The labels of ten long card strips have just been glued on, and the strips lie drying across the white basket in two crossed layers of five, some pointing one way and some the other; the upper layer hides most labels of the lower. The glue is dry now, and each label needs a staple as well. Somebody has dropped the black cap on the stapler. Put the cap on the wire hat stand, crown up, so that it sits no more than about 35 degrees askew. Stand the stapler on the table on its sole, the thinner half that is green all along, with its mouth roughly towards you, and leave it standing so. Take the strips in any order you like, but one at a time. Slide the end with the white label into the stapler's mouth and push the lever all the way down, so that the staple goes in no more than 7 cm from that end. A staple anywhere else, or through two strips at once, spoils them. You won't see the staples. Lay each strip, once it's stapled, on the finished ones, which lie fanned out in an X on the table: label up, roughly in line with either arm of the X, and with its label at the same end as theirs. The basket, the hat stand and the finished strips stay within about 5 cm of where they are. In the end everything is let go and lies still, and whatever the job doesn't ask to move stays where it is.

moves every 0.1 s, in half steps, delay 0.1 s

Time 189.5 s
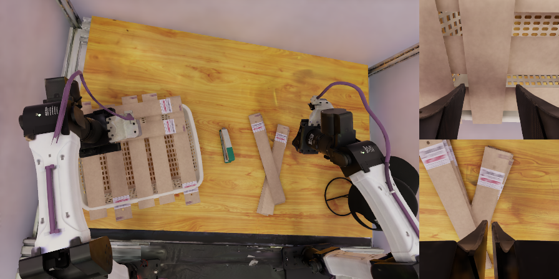C577 R609681277499592539600500503005 L457679273524597505521500402056

L508516508
L508516508
L506516508
L506516506
L508516506
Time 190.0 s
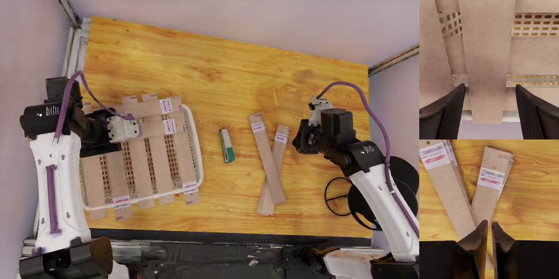C577 R609681277499592539600500503005 L458679273523597504521500402056

L506516504
L506514504
L504514504
L504514504
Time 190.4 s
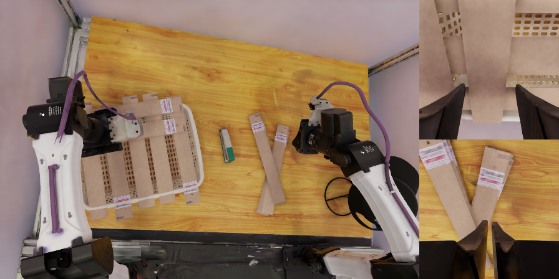C577 R609681277499592539600500503005 L458679273522597504521500402056

L502504500
L500494498
L506494504
L511492509
L511492511
L509494512
L502494508
L496492506
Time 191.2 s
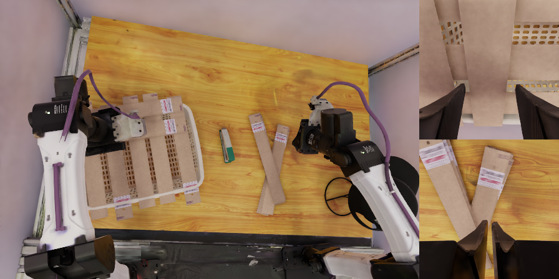C577 R609681277499592539600500503005 L460680273523597504520499402056

L494490508
L494496508
L496502506
L496512500
